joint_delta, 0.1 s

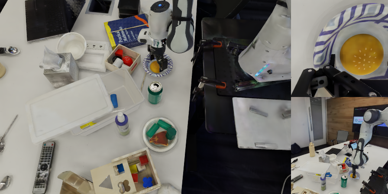R joints -18 48 2 -138 -13 184 -39, 401 -81 20, -2 5 -100, -56 83 5, 85. Camera 410 547 894, 3 -45 -89, -100 -8 0

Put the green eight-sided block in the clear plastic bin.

R536395499425503474515501
